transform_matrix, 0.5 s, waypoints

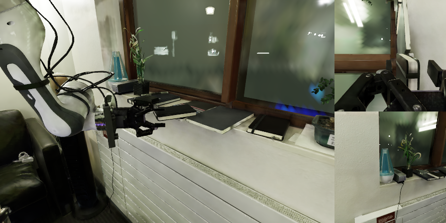R 601 -84 18, 68 -73 0, 0 0 -100, 56. Camera 189 -489 250, 69 64 -34, 68 -74 -2
matrix: -0.732 -0.004 0.681 0.601 -0.681 0.001 -0.732 -0.084 0.003 -1.000 -0.004 0.018; gripper: 0.056

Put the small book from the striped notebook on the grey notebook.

matrix: -0.731 -0.001 0.682 0.599 -0.682 -0.001 -0.731 -0.083 0.001 -1.000 0.000 0.019; gripper: 0.051
